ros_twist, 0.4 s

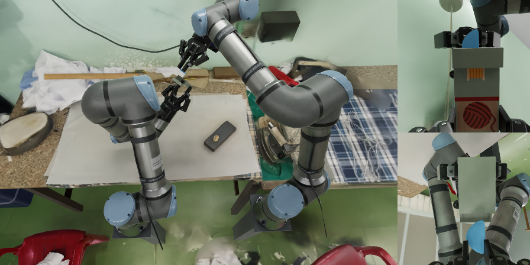R 468 61 447, -62 61 -50, -70 -71 1, 21. L 467 55 343, 60 -62 51, -72 -69 1, 48. Camera -186 36 1078, 50 -3 -87, -4 -100 1

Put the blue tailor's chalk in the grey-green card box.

right_twist: {linear: {x: -0.011, y: 0.011, z: -0.012}, angular: {x: 0.01, y: 0.00, z: 0.01}}
right_gripper: {position: 0.000}
left_twist: {linear: {x: 0.000, y: 0.000, z: 0.000}, angular: {x: 0.00, y: 0.00, z: 0.00}}
left_gripper: {position: 0.007}
